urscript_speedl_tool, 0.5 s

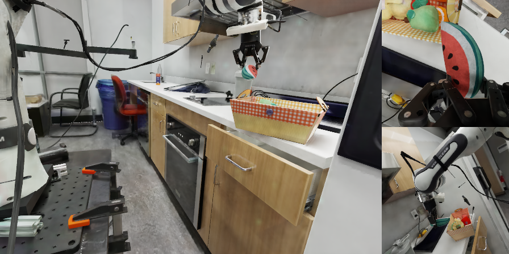R 246 -16 804, 18 98 11, -84 10 53, 48. Camera 378, 2 28 96, 100 -6 0

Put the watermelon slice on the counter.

speedl(in_tool([-0.056, 0.101, 0.047, -0.06, -0.04, -0.01]), a=5)
rq_move(232)
